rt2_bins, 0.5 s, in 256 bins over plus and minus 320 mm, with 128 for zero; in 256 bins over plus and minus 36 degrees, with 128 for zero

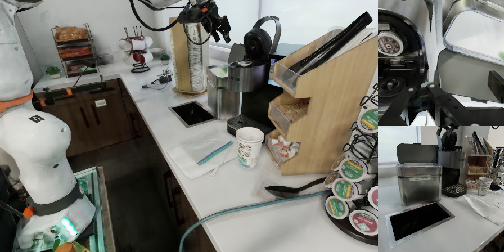R 690 181 372, 52 3 -85, -7 100 -1, 65. Camera 201 -553 482, 33 80 -49, 90 -43 -8

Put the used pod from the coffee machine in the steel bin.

0 135 97 118 127 148 129 69
